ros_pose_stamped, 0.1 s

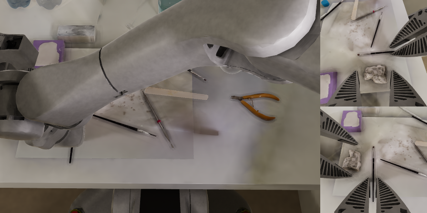R 434 188 24, 37 1 -93, 1 -100 0, 17. L 503 257 27, -2 -37 -93, -100 7 0, 90. Camera 12 -2 792, 55 1 -84, 1 -100 0
right_pose: {position: {x: 0.4342, y: 0.1883, z: 0.0238}, orientation: {x: -0.982, y: -0.003, z: -0.186, w: 0.003}}
right_gripper: {position: 0.0170}
left_pose: {position: {x: 0.5031, y: 0.2569, z: 0.0268}, orientation: {x: 0.668, y: -0.720, z: 0.130, w: 0.138}}
left_gripper: {position: 0.0904}

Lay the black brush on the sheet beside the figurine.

right_pose: {position: {x: 0.4312, y: 0.1863, z: 0.0448}, orientation: {x: -0.982, y: -0.015, z: -0.186, w: 0.005}}
right_gripper: {position: 0.0180}
left_pose: {position: {x: 0.5007, y: 0.2592, z: 0.0470}, orientation: {x: 0.669, y: -0.719, z: 0.128, w: 0.139}}
left_gripper: {position: 0.0914}
